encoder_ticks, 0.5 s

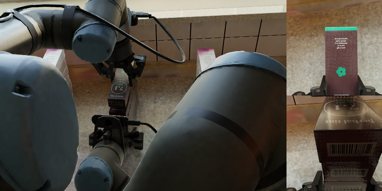R joints -31 -141 -104 9 38 49, 646 90 13, 86 -12 -49, -15 -99 0, 64. L joints -97 -121 -81 -59 91 0, 703 81 146, 17 -3 -98, -14 -99 0, 43. Camera -4 -6 756, 73 4 -69, 0 -100 -5
1693,443,870,2155,2483,2604,64,943,666,1132,1373,3080,2050,43

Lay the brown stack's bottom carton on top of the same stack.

1777,533,760,2076,2440,2727,73,943,657,1117,1397,3080,2050,74
